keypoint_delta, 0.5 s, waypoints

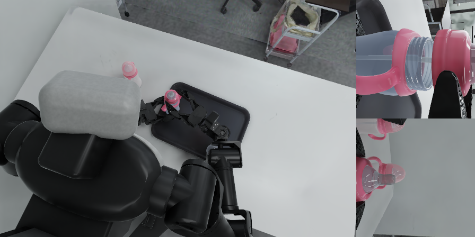R -26 814 333, -76 0 65, 65 -1 76, 59. L -10 939 338, 87 29 40, 42 0 -91, 58. Camera 986, 0 96 28, 100 0 0

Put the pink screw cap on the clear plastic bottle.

R501515499529501534475503470 L500501500483499536517498463
